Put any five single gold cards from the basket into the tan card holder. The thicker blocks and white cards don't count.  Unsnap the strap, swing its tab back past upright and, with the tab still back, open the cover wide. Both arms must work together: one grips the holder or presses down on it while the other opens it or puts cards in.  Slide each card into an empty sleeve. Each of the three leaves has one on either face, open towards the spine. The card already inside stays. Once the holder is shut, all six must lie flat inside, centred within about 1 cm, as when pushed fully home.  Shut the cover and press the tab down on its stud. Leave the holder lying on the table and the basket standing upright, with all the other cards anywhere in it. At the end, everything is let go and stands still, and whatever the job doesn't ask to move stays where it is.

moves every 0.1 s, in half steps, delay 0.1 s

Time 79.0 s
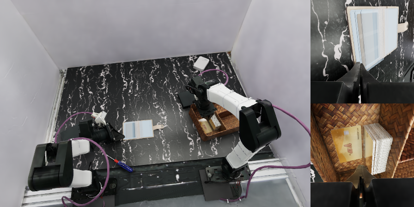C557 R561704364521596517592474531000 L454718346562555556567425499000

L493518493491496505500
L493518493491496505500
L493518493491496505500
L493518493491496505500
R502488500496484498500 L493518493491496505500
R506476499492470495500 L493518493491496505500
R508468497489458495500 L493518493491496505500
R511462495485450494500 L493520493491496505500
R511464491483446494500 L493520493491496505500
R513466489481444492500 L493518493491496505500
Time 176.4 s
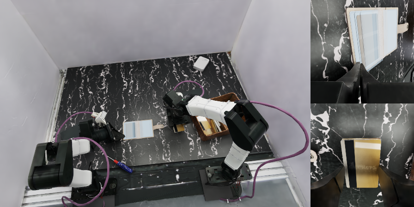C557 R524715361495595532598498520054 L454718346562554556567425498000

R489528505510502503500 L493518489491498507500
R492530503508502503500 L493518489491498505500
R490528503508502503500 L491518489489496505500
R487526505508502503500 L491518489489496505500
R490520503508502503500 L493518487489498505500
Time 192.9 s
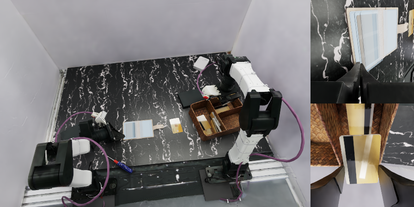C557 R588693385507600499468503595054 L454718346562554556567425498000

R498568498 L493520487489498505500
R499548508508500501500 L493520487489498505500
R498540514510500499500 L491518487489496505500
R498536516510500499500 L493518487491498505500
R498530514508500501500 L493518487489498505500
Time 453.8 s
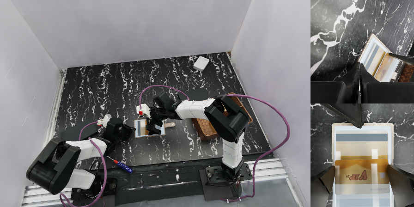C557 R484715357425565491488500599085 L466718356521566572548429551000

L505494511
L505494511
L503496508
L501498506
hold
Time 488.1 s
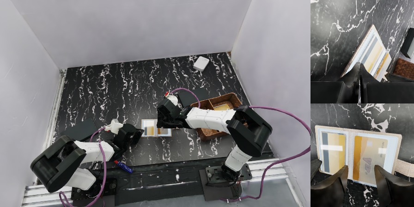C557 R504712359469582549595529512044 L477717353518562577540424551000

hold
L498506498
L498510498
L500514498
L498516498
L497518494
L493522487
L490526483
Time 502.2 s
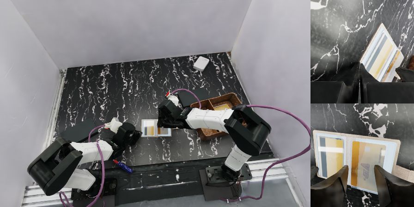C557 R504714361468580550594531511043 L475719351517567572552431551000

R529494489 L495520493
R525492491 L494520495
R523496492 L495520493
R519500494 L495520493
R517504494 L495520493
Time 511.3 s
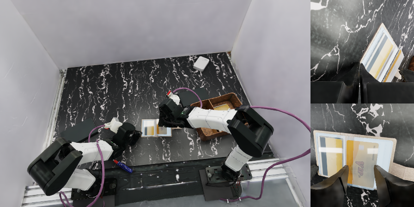C557 R505712361469581550595530510043 L475719351517567572553432551000

R503498488 L496518496
R501498490 L496518496
R503496490 L496518496
R503496492 L496518496
R500494496 L496518496
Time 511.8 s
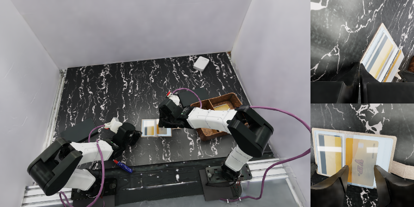C557 R506712360470582549595529510043 L475719350517567572553432551000

R500494500 L496518496
R498494500 L496520496
R498496502 L496518496
L496518496
L496520496
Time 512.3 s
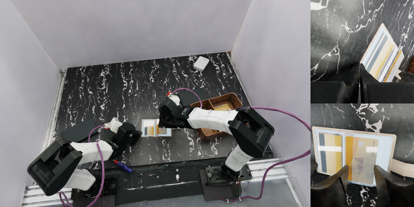C557 R506712360470582549595529510043 L475719350517567572553432551000

L496520496
R490494499501500494540 L496518496
R482490500499502488540 L496518496
R476488499500502482534 L496520496
R480500498499502474506 L496520496
R505532494496504463500 L496520496
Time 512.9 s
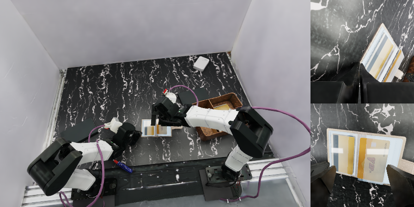C557 R499705360470580552595528512087 L475719350517567572553432550000

R523550492495504457500 L496520496
R533550494494504463500 L496520496
R531546495495504469500 L496520496
R525540497496504477500 L496518496
R516536500498502484500 L496518496
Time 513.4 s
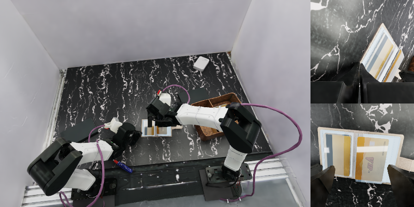C557 R501709360484585550599513511087 L475719350517567572553432550000

R512538499500502486500 L496518496
R510538499499502488500 L496520496
R510536499499502490500 L496518496
R508534499499502492500 L496518496
R508530501499502494500 L496518496
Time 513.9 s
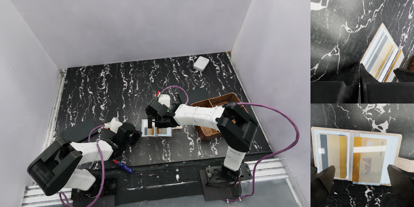C557 R501711359486585551599510511087 L475719350517567572553432550000

R508528501499502494500 L496520496
R508528501499502494500 L496520496
R508528501499502494500 L496518496
R508526499499502494500 L496518496
R508520499 L496520496
R508512499 L496520496
R506506497 L496520496
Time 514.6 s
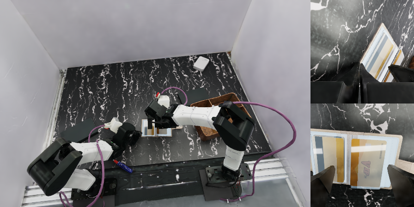C557 R502714360488586550599508510087 L475719350517567572553432550000

R504504496 L496518496
L496520496
L496520496
L496520496
L496520496
R498500500 L496518496
R496502500 L496518496
R494502499 L496518496
R492504499 L496520496
R492504501 L496520496
R490504503 L496520496
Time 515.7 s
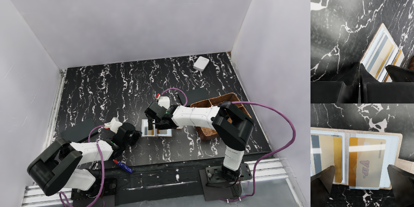C557 R502715359489586550599507510087 L475719350517567572553432550000

R489502505 L496520496
R489500505 L498518496
R489498505 L498518496
R489498505 L498518496
R489498505 L496518496
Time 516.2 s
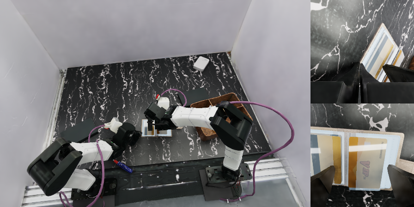C557 R502716359490586550599506510087 L475719350517567572553432550000

R491498505 L496518496
R491498505 L498518496
R491498505 L498518496
R491498505 L498520496
R491498505 L498518496
R492498503 L498518496
R494498501 L496520496
R494498499 L498520496
R496498500 L498520496
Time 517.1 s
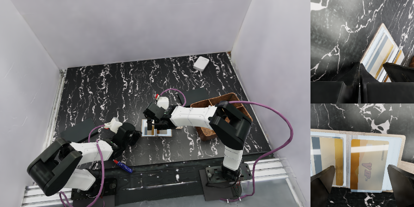C557 R501716359490585551599506509087 L475719350517567572553432550000

L498520496
L498520496
R496498498 L498518496
R492498497 L498518496
R490498497 L498520496
R488498497 L498520496
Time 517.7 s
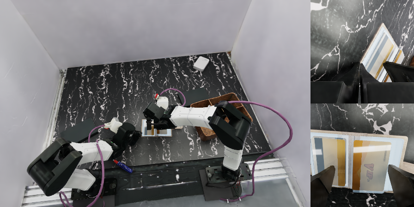C557 R500716360489585551599507509087 L475719350517567572553432550000

R489500495 L498520496
R489500495 L498520496
R489500493 L498518496
R489500493 L498518496
R493500493 L498518496
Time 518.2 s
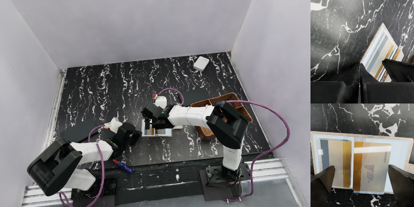C557 R498716360489585551599508509087 L475719350517567572553432550000

R495500491 L498520496
R495498491 L498520496
R495498491 L498518496
R495498491 L498518496
R495498491 L498518496
R495498493 L498520496
R495498493 L498518496
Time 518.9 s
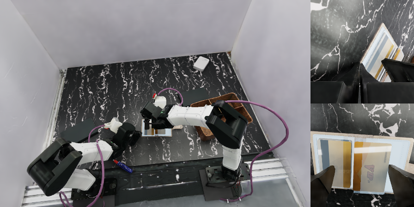C557 R498716360490585551599506509087 L475719350517567572553432550000

R497498494 L498518496
R497498494 L498518496
R496498496 L498518496
L498518496
L498518496
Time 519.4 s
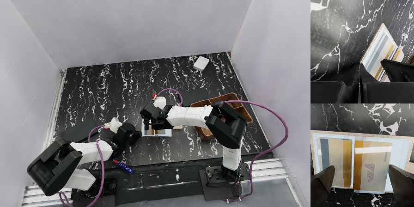C557 R498716360490585551599506509088 L475719350517567572553432550000

R496498500 L498518496
R492498499 L498518496
R490498499 L498518496
R488498501 L498518496
R488496501 L498518496
R486496500 L498518496
R486494500 L498518496
R484492500 L498520496
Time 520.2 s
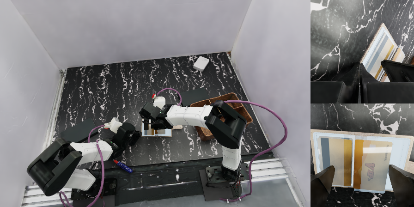C557 R498716359491586550599505509088 L475719350517567572553432550000

R484490500 L498518496
R484488502 L498518496
R484488502 L498518496
R482488502 L498520496
R484490502 L498518496
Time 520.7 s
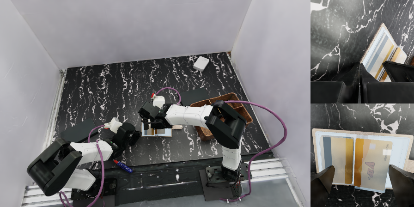C557 R497714359492586550599504509088 L475719350517567572553432550000

R484492502 L498520496
R486494502 L498520496
R485496504 L498518496
R485496504 L498522496
R485496504 L499526494494496501500
R485496504 L498520496
R485496504 L498520496
R485496504 L498518496
R485496504 L498518496
R487496505 L498518496
R487496505 L500518496
R487496505 L500518496
R487496505 L498520496
R487496505 L498520496
R488496503 L500518498
R488496503 L500518496
R490496503 L500518496
R489496505 L500518496
R490496503 L500520496
R490496503 L500518496
R490496503 L500518496
R490496503 L500518496
R490496503 L500518496
R490496503 L500518496
R490496503 L500518496
R490490503501500506500 L500518496
R488484501501500510500 L500518496
R486476500500500514500 L500518496
R486470500500500516500 L500520496
R484464500500500522500 L500518498
R480456500501500526500 L500518498
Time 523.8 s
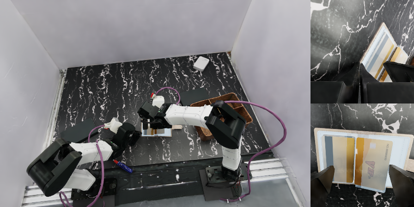C557 R497714359492586550600504509089 L474719350517567572553432551000

R478448500500500532500 L500518496
R476448499500500538500 L500518496
R474454499498500540500 L500518496
R492470497496500532500 L500520496
R527494493494502515500 L500520496
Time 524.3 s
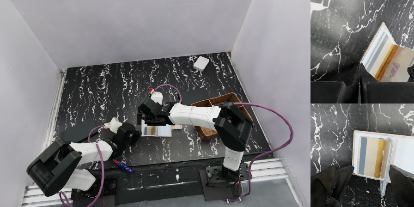C557 R485703360468580552595531511088 L474719350517567572553432551000

R537502494495504510500 L500520496
R532506498495506511492 L500520496
R532512504495508510492 L500520496
R538530504495508506474 L500518496
R542544507496508504479 L500520496
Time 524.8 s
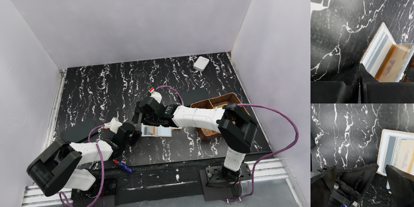C557 R476699358450571549585552512078 L474719350517567572553432551000

R546554507496508498475 L500518496
R549560509496508496489 L500518496
R549564511497510490492 L500520496
R555574512496510485500 L500518496
R561578511494510477500 L500518496
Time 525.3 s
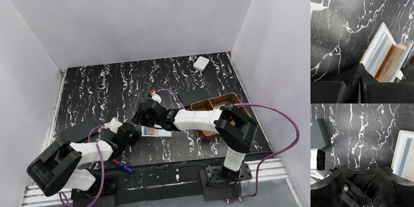C557 R471699358438561550575565513050 L474719350517567572553432551000

R567584511495510473500 L500520496
R569584510495510471500 L500518496
R571582510495510469500 L500520496
R573586510494510467500 L500520496
R573586510494510467500 L500518496
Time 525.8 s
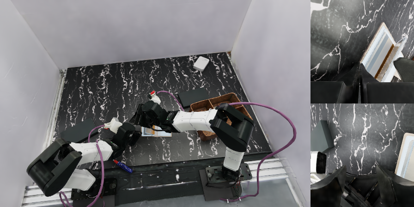C557 R470701358436559550573568513050 L474719350517567572553432551000

R576584508494510467500 L500518496
R578580509494510465500 L500518496
R580576509494510465500 L500518496
R578574509494510465500 L500520496
R578574509494510465500 L500520496
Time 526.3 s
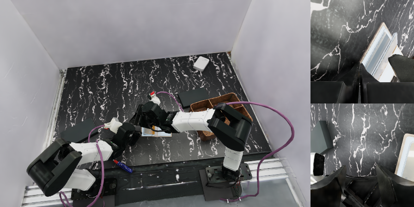C557 R470702359436559550572568512050 L474719350517567572553432551000

R580574509494510465500 L500518496
R572570504494508467500 L500518496
R562556505495506471500 L500520496
R544538503497504475500 L500518496
R528526497498502482500 L500518496
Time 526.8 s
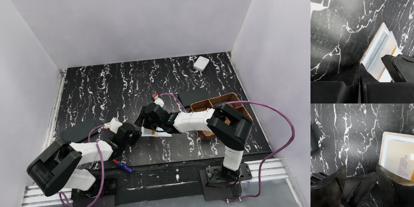C557 R477709359443565550579561509050 L474719350517567572553432551000

R519516494497500488500 L500518496
R511508493497500494500 L500520496
R505502494 L500518496
L500518496
R498496498 L500518496
